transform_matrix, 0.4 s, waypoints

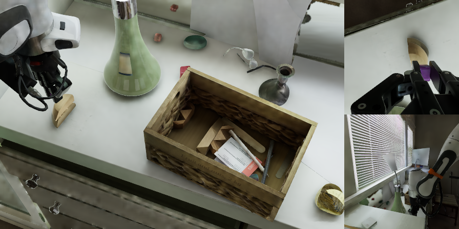R 388 58 86, 0 0 -100, 2 100 0, 21. Camera 78 -532 879, 45 36 -82, 63 -77 0
matrix: -1.000 0.020 0.001 0.388 0.020 1.000 0.002 0.058 -0.001 0.002 -1.000 0.086; gripper: 0.021

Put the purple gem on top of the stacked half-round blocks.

matrix: -1.000 0.017 -0.001 0.392 0.017 1.000 0.001 0.058 0.001 0.001 -1.000 0.070; gripper: 0.000
